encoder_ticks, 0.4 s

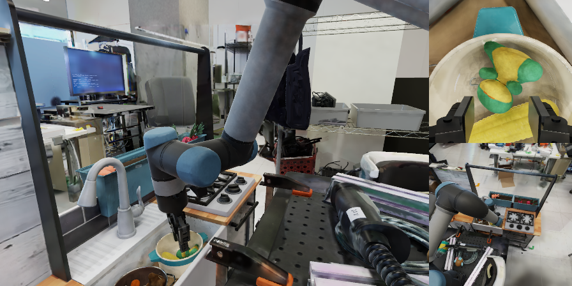R joints -199 -30 96 -156 -98 -253, 619 -110 91, -6 -13 -99, -81 58 -3, 41. Camera 274 355 502, 45 -86 -25, -89 -46 0
-217,1706,3145,277,930,-836,41

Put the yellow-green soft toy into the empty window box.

-204,1725,3124,298,882,-717,41
